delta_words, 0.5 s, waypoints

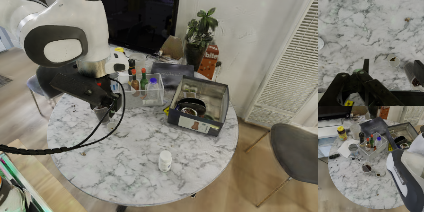R -179 434 415, -8 100 2, -91 -8 40, 70. Camera 735, 2 70 71, 100 -3 0

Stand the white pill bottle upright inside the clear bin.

R right 176 down 122 near 37 tipnear 1 ccw 6 tipright 4 open 1
